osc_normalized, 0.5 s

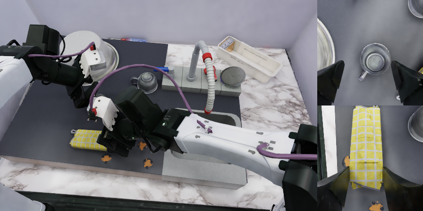R 227 141 136, 11 80 -59, 99 -17 -4, 57. L 383 218 168, 31 -59 -74, -91 -42 -5, 84. Camera 3 1 695, 52 1 -85, 1 -100 0

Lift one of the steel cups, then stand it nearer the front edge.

[-0.001, 0.001, -0.047, -0.020, 0.003, 0.005, 0.63, -0.018, 0.035, -0.007, 0.005, 0.017, 0.020, -0.93]
